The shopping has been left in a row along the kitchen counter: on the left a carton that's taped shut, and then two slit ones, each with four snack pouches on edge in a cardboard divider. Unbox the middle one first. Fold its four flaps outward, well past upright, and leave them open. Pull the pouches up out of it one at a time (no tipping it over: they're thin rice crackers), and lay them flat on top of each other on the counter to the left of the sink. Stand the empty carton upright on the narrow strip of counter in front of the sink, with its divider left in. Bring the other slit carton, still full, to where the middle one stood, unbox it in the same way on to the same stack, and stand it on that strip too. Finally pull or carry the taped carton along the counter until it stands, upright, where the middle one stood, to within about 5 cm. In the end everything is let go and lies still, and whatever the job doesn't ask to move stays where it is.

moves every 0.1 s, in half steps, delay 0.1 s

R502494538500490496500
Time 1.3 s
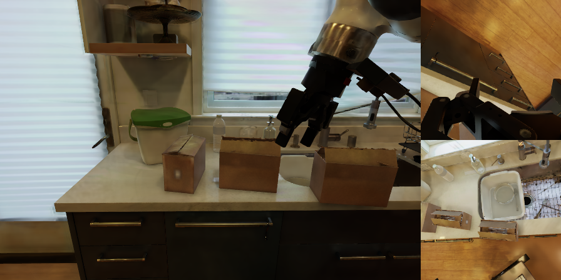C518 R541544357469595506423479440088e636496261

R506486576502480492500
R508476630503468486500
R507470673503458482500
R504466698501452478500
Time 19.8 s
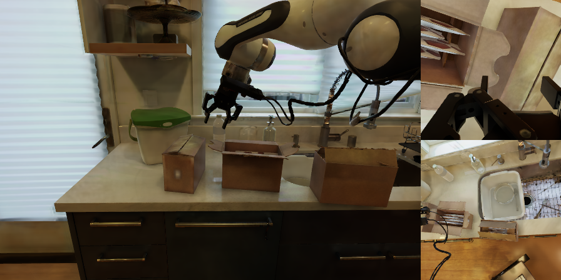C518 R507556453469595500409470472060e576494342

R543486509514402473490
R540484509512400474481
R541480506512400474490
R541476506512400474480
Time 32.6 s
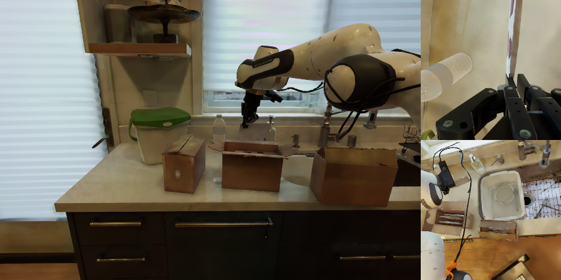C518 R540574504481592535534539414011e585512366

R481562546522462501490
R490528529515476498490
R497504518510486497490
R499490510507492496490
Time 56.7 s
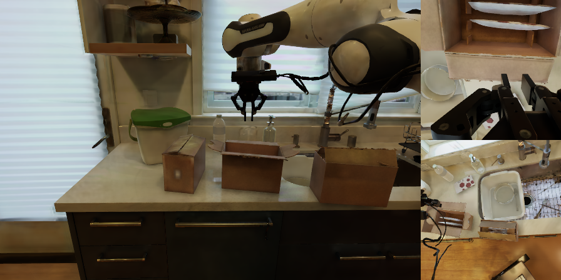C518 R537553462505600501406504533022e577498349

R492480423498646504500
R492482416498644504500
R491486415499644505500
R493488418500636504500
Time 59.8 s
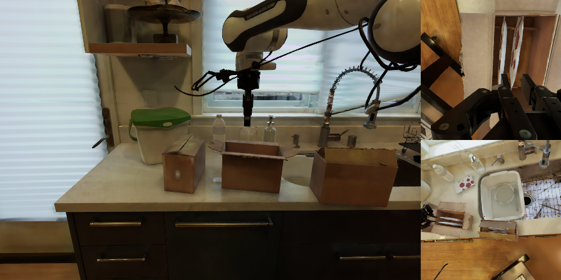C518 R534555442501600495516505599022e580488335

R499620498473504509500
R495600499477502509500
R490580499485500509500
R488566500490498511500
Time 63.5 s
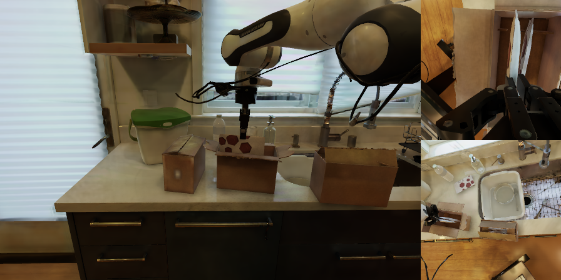C518 R530559444495599487514514598011e577493342

R553382522520446490490
R560422541515416491490
R564458560511392491490
R565480573507380489490
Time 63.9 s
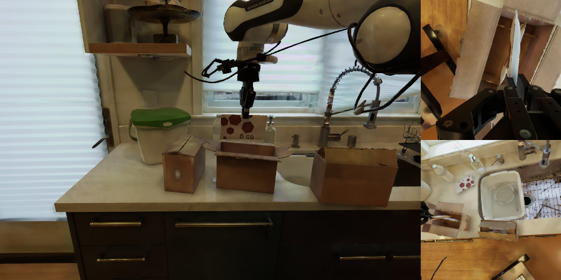C518 R533546446496600494478505598011e579492341

R563490581506374487490
R559494583506372487490
R557492587507372484490
R557488587509370483490
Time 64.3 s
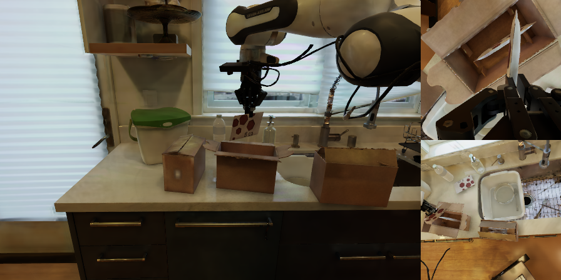C518 R538548457500600495423503564011e578498349

R559486591509370480490
R560486592512370477490
R561488594514372473490
R559488595518372471490
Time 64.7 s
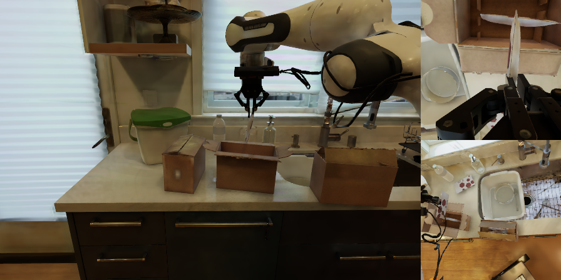C518 R542551468506600501400506501011e578504356

R557488599522372471490
R557488599524372470490
R554494598525372469490
R555502595528372469490
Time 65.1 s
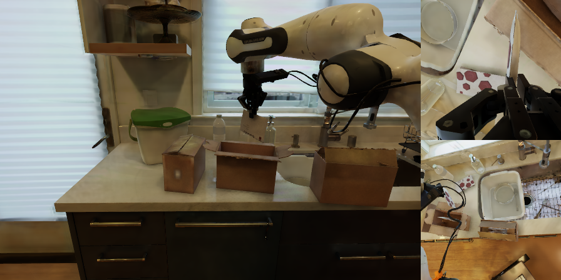C518 R546554482510598516421518441011e579508360

R549514594531376470490
R546522589534380471490
R538538587536388471490
R528548586538394475490
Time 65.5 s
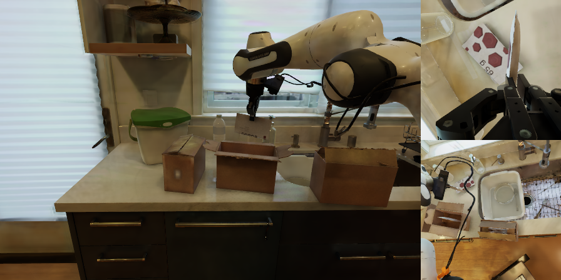C518 R549562500502593536472535411011e582508361

R517556579540412481490
R507560575540426485490
R501550560533444489490
R498536548526458494490
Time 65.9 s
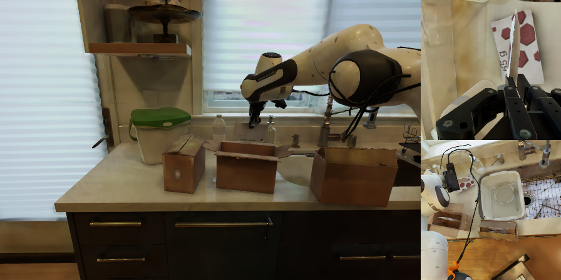C518 R550575511490586550510551415011e587510364

R500506528518474494490
R502484515514484496490
R504468507510492497490
R505464504507494496490
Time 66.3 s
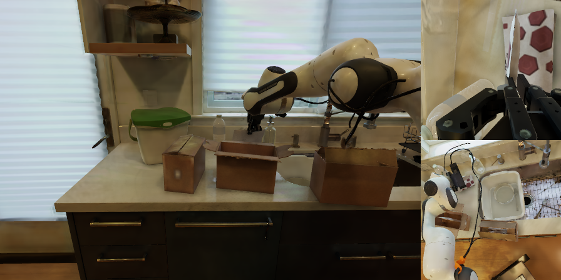C518 R549580515485583553518555419011e588513367

R505466501507496496490
R508466502507496496490
R509470499505498497490
R510478497
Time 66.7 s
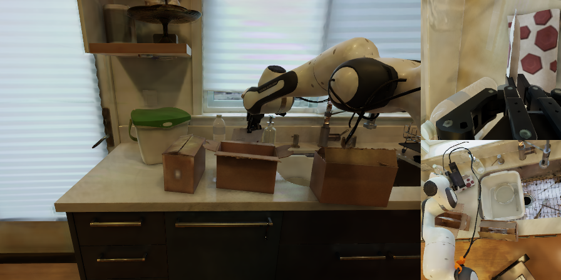C518 R549577516485582555520557420011e589513367

R507488496
R506498494
R505506492
R503508493
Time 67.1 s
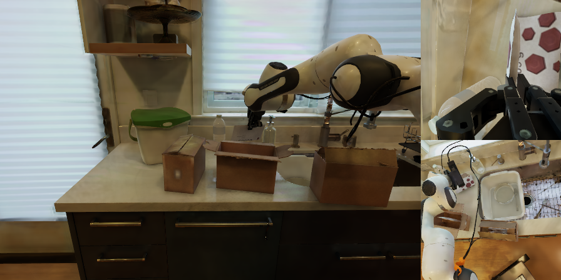C518 R549575516485582556520558421011e589512366

R504506495
R503502498
hold
hold
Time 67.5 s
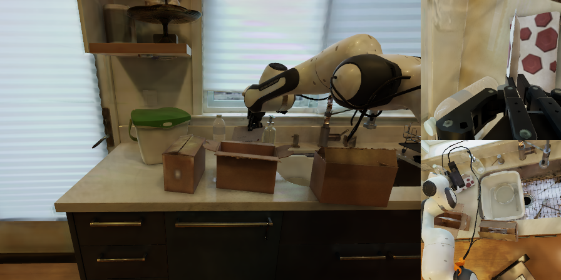C518 R550576515485582555520557420011e589511366

hold
hold
hold
hold
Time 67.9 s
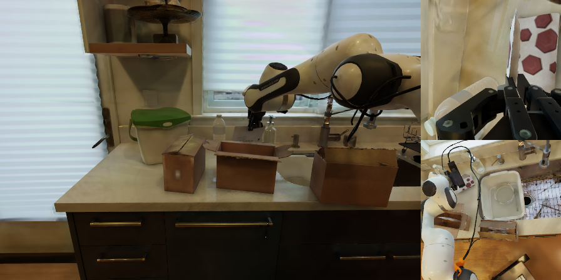C518 R550576515486582555521557421011e589511366

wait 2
R500518500
R499536498
R499550498
R498556501503498501490
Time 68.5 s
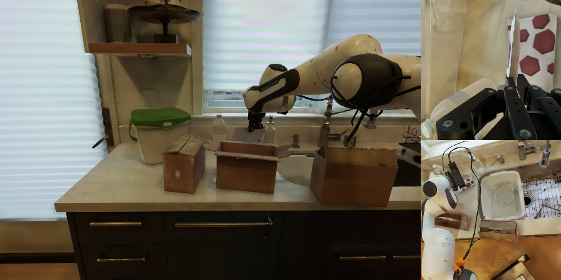C518 R550579514486583555521556420011e589511366

R499554505
R496550509
R498536513
R497522514
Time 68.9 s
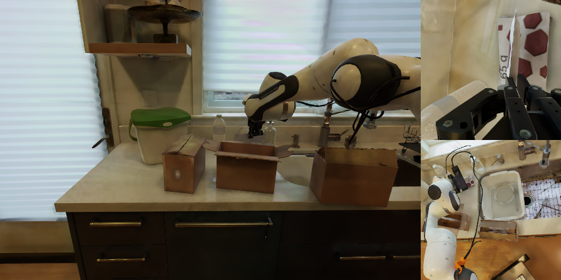C518 R550586513486583554521556420011e589512366

R498510515503500501517
R497506514503500501517
R497504514503500501517
R497506514503500501508
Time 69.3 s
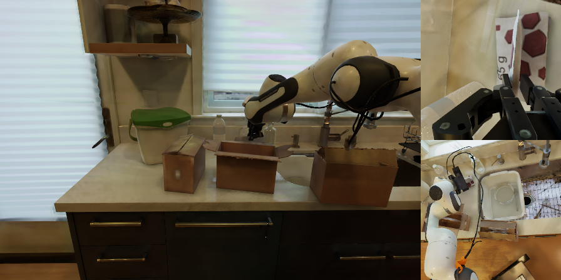C518 R550586513486583555521556420028e589512367

R500518504
R501530495
R504542484
R508548474
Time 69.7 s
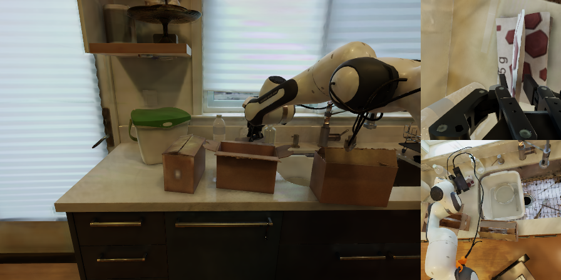C518 R550589513485582556521557421028e589513367

R508550474
R508548474
R504538491
R500530507
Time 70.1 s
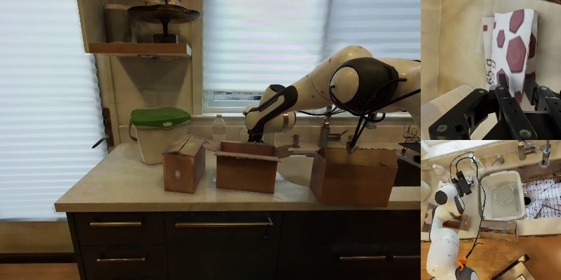C518 R551596510485582556522557421028e589513367

R496522521
R493516532
R498502515
R501492495
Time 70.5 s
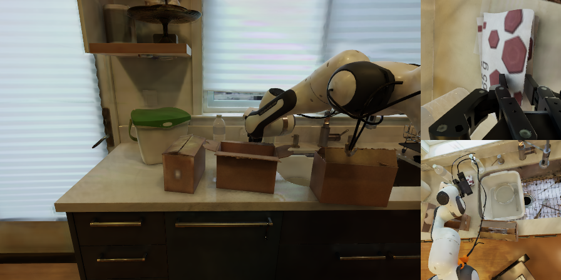C518 R551599512485582556521557421028e589514368

R506470475
R510448462
R512408442496504500500
R513374427491508501500
